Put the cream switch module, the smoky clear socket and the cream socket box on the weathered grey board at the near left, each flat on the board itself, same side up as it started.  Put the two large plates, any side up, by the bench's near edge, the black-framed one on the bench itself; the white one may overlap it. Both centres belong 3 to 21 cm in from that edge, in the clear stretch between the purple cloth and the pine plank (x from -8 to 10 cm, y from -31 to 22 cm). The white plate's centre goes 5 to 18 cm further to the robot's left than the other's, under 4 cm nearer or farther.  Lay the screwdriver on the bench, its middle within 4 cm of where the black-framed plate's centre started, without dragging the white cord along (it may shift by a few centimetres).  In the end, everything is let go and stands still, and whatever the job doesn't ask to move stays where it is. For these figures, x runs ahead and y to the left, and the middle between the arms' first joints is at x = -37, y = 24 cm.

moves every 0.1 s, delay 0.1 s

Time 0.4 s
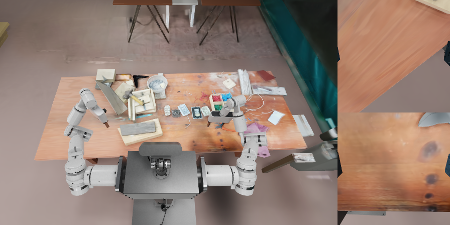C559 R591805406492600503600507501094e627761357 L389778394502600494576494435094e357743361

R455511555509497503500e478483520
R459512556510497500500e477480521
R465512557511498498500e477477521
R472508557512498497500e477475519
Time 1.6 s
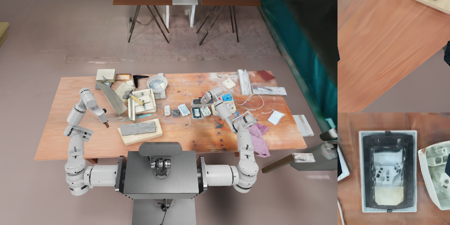C559 R567815453497594533600501507094e609744372 L389778394502600494576494435094e357743361

R497497501
R497496500
R498498500
hold
hold
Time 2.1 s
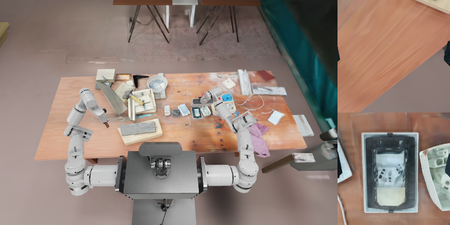C559 R567815454496594533600501508094e609744372 L389778394502600494576494435094e357743361

hold
hold
R500503498500500500468
R499506495500500500468
R499508495501500500478
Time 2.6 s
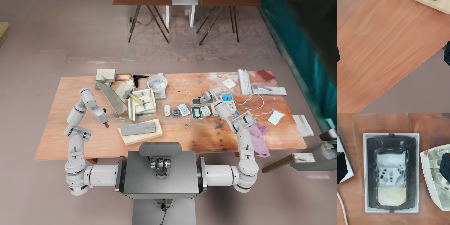C559 R566815453496594534600501509078e609744372 L389778394502600494576494435094e357743361

R499512494500500500492
R499513494
R499513495
R499513497
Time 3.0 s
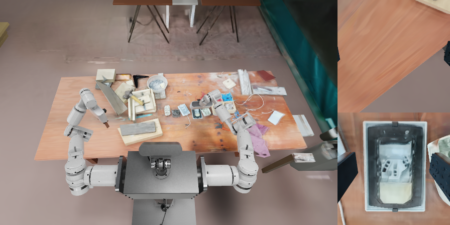C559 R565819451496594533600501509065e610747370 L389778394502600494576494435094e357743361

R499513498
R499513499
R500513499
R500511499
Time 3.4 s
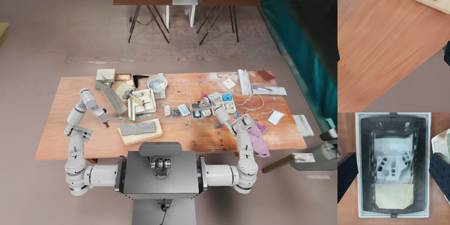C559 R566825450497594534600501508064e610750369 L389778394502600494576494435094e357743361

R500510499
R500507500
R500504500
R500502500500499500460
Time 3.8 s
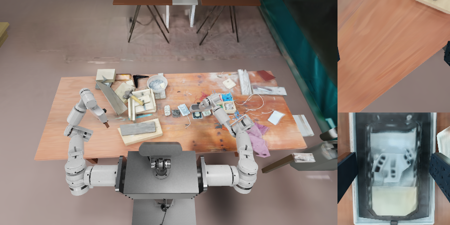C559 R566828450497594534600501508064e610751368 L389778394502600494576494435094e357743361

R500500500500499500460
R500500500500500500460
R500500500500500500460
R500500501500500500460
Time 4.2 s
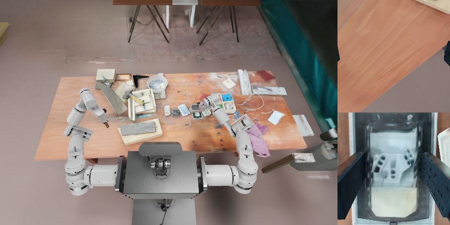C559 R566829450497594534600500509047e609751368 L389778394502600494576494435094e357743361

R500500500500500500460
R500497500
R500494500
R500490500
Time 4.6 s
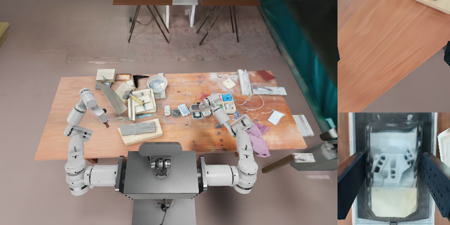C559 R566828450497594534600500509047e610751368 L389778394502600494576494435094e357743361

R500488500
R500487499
R500487499
R500487499
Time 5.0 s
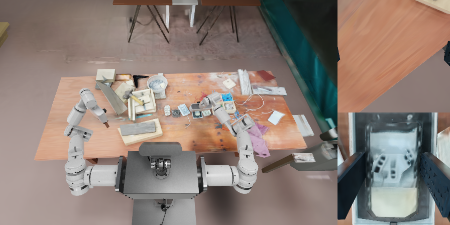C559 R565824449496594533600500510047e610749369 L389778394502600494576494435094e357743361

R500487499
R500487498
R500488498
R500492499
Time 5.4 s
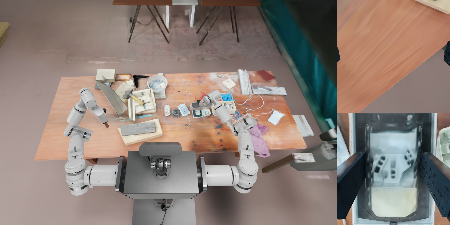C559 R565818449496594533600500510047e612748370 L389778394502600494576494435094e357743361

R500498500
hold
hold
R499499498e502501499
R497498493502501500490e506501498
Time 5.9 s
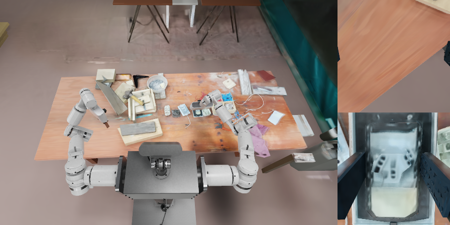C559 R565817448496594534600500510047e613747370 L389778394502600494576494435094e357743361

R495498486503502499490e510501497
R494499477502502499490e513500496
R493501469502502500490e516500495
R493504459502502500490e518500493
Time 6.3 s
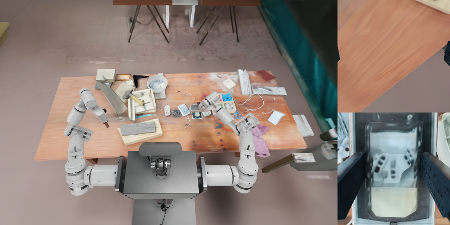C559 R563816441498593537600500506047e617747368 L389778394502600494576494435094e357743361

R495507450501502499490e519500493
R497509444499502499490e518499493
R500511443498501500490e518499492
R503511445498501501490e517499492
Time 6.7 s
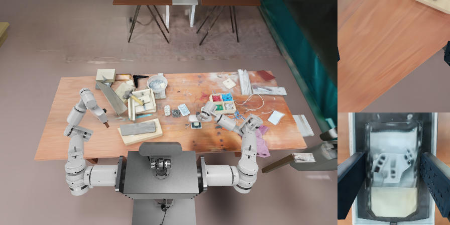C559 R561819419499593538600500503047e625747365 L389778394502600494576494435094e357743361

R506510449498501500490e515498493
R505507461498501500490e510498495
R504504476e506499497
R502501491e503500499
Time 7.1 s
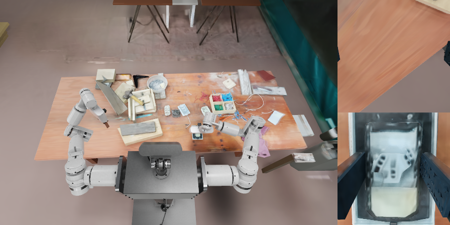C559 R562823399499594534600501501047e630746363 L389778394502600494576494435094e357743361

hold
hold
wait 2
R500505501
R500510500
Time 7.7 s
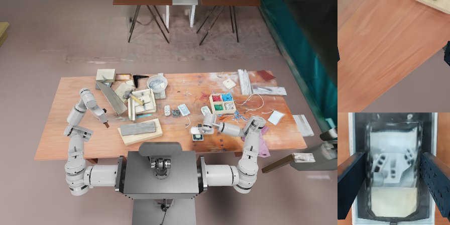C559 R563823398499594534600501501047e631746363 L389778394502600494576494435094e357743361

R500508500
R500507500
R499508500e499495503
R499506500e499493504
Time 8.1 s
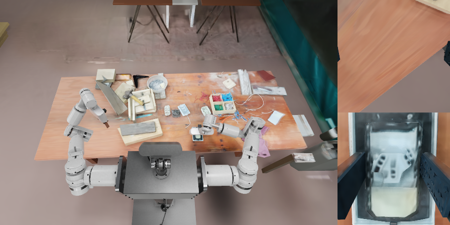C559 R564827398500594534600500500047e631748362 L389778394502600494576494435094e357743361

R500504500
R500502500500500500514
R500500500500500500514
R500500500500500500511
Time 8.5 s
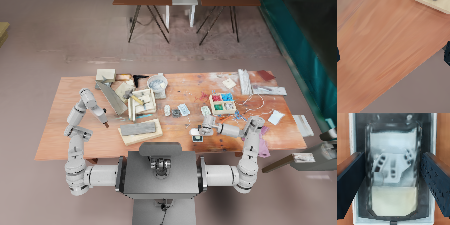C559 R563828398499594534600500501055e631746363 L389778394502600494576494435094e357743361

hold
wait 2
R500497500
R500494500
R500490500
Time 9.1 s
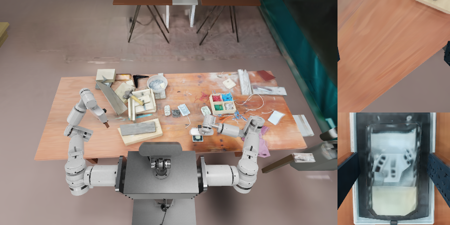C559 R563828398499594534600500501060e631746363 L389778394502600494576494435094e357743361

R500487500e501485506
R500486500e501483507
R500486501
R500492501
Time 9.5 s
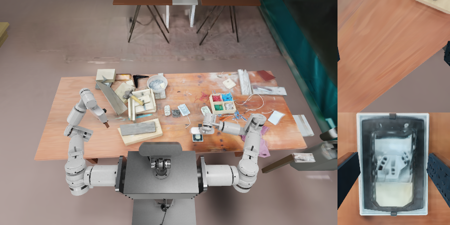C559 R563822398499594534600500500060e631741365 L389778394502600494576494435094e357743361

hold
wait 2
R501500504501500500500e502499499
R507500516505501501500e509497496
R514498532511502503500e517495492
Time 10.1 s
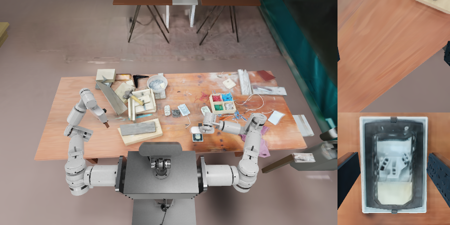C559 R563821400499593536600501501060e632740364 L389778394502600494576494435094e357743361

R522493545516502504500e525492488
R527488551520501504500e529490484
R532483553522499504500e532488480
R534478549522496503500e534486477
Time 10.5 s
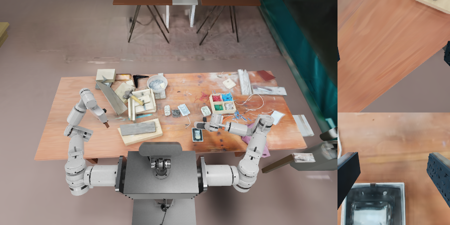C559 R572817419494581558600507500060e642736359 L389778394502600494576494435094e357743361

R534473541522493502500e533485474
R529473529520490500500e531485473
R525476517517489499500e528486472
R522479507514488498500e526486471
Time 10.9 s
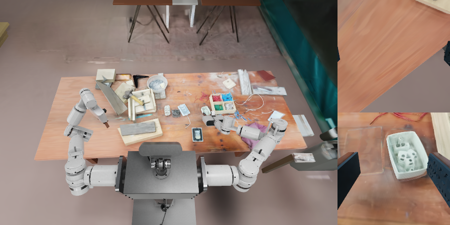C559 R585806435483559579599508515060e656730349 L389778394502600494576494435094e357743361

R518485498511488497500e522487473
R513491493507489497500e517489478
R509495492504491498500e512491482
R505498495502495499500e507495490
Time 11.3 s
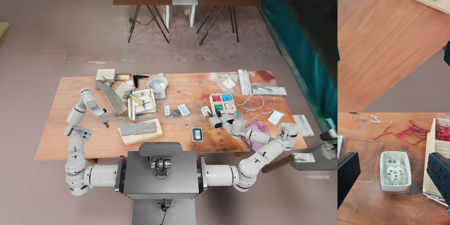C559 R591801434471548583595502532060e664725339 L389778394502600494576494435094e357743361

R502499498e502499497
hold
hold
hold
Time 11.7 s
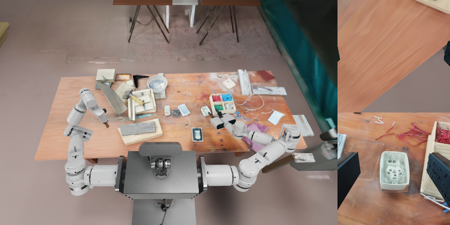C559 R592800433469547582594501535060e666724337 L389778394502600494576494435094e357743361

hold
R499503502500500500508
R499507504500500500508
R499509506
R497510506
R497510506
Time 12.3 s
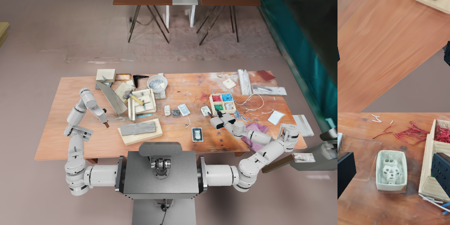C559 R593803436469547583594500535068e665726338 L389778394502600494576494435094e357743361

R498511506
R498511506
R497511506
R497511506
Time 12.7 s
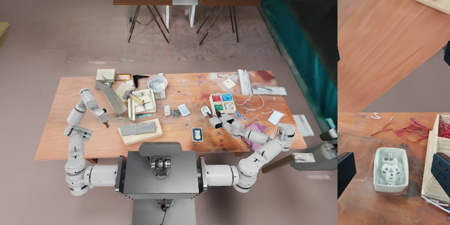C559 R592807438469547583594500535068e663729340 L389778394502600494576494435094e357743361

R498511506
R498512505
R497512505
R497511505
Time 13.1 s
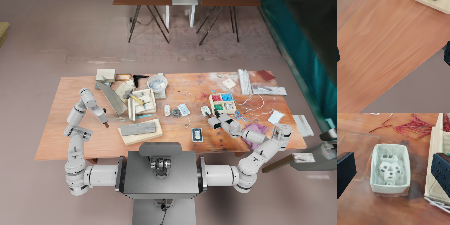C559 R591812441469547583594500535068e661733342 L389778394502600494576494435094e357743361

R498511505
R498511505
R497511505
R498511505
